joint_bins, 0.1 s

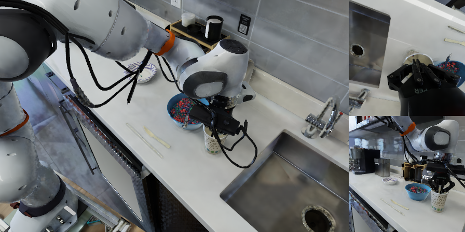R joints -32 9 -8 -121 2 131 -44, 432 -364 83, 0 0 -100, -2 100 0, 9. Camera -76 -512 741, 57 35 -74, 52 -85 0

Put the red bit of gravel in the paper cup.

128 125 128 130 127 124 128 52
